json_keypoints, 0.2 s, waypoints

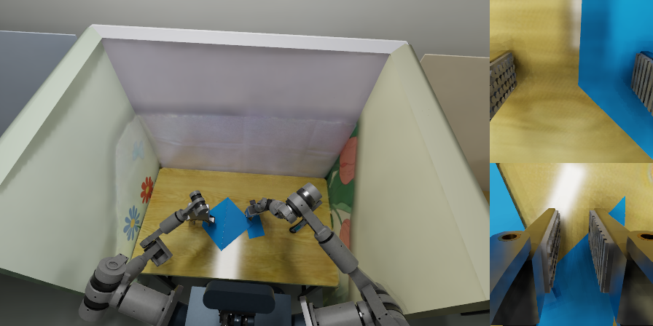R 474 -19 19, 26 12 -96, 39 -92 -1, 19. L 405 239 9, 1 5 -100, 1 -100 -5, 71. Camera -82 -10 1306, 56 4 -83, 8 -100 1
{"right": {"points": [443.1, -33.5, 134.0, 466.6, -1.0, 19.3, 481.9, -36.9, 18.9]}, "left": {"points": [403.9, 233.7, 128.4, 405.1, 194.0, 6.4, 404.6, 284.6, 10.6]}}

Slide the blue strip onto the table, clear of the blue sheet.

{"right": {"points": [440.4, -62.3, 134.2, 462.3, -31.2, 18.6, 476.4, -70.5, 18.2]}, "left": {"points": [400.1, 236.7, 124.8, 400.7, 197.8, 2.7, 400.6, 287.6, 7.2]}}
